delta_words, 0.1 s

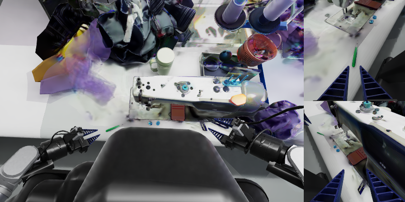R 262 669 109, -69 52 51, 60 0 80, 49. L -269 784 86, 68 59 44, 54 0 -84, 25. Camera 865, 0 95 30, 100 0 0

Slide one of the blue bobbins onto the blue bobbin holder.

R left 20 down 12 away 1 ccw 2 close 6 L right 0 open 2
